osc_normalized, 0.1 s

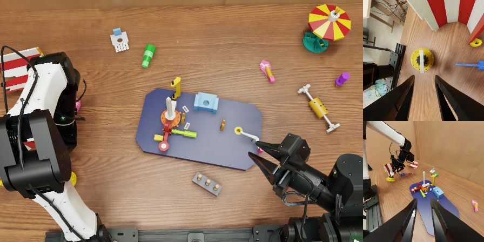R 182 -125 253, 61 73 -30, 76 -65 -2, 26. L 225 348 104, -58 25 -77, 81 30 -51, 39. Camera 30 36 886, 33 -1 -94, -2 -100 0

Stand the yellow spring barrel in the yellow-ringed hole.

[0.000, 0.000, 0.000, 0.000, 0.000, 0.000, 0.43, 0.001, 0.003, 0.000, -0.004, 0.006, 0.003, 0.13]
